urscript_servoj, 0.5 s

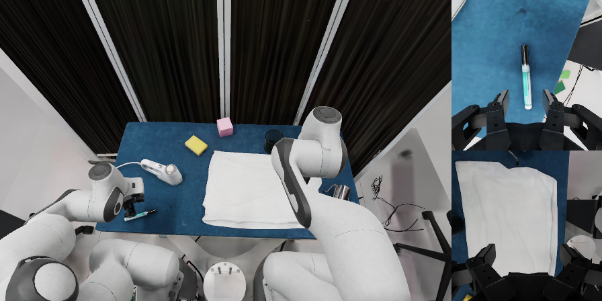R joints -1 -40 1 -153 0 113 44, 335 -253 316, 1 -1 -100, -100 -1 -1, 85. L joints -6 -35 51 -175 46 142 27, 239 386 115, 0 0 -100, -95 -31 0, 45. Camera -94 -24 1147, 52 4 -85, 6 -100 -1
servoj([-0.0192, -0.6971, 0.0132, -2.6667, 0.0011, 1.9729, 0.7690]) # right
rq_move(0) # right
servoj([-0.1074, -0.6096, 0.8848, -3.0581, 0.7945, 2.4740, 0.4734]) # left
rq_move(120) # left

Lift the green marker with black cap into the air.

servoj([-0.1498, -0.5059, 1.0149, -3.0617, 0.9053, 2.5920, 0.4106]) # left
